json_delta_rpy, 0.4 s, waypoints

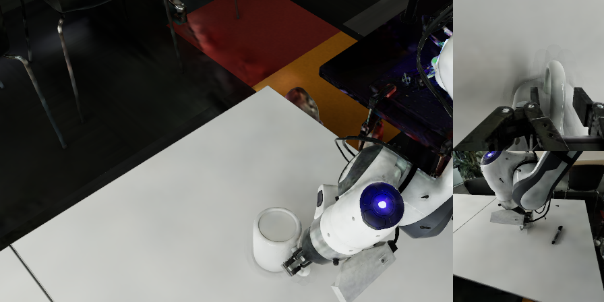R 652 52 55, -1 -38 -92, 100 -3 0, 40. Camera 1177 410 1078, -45 -49 -75, -73 68 0

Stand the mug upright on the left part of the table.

{"arm": {"position": {"x": -2.9, "y": 6.1, "z": -6.8}, "rotation": {"roll": -9.3, "pitch": 0.1, "yaw": -0.2}, "grip": 0.46}}
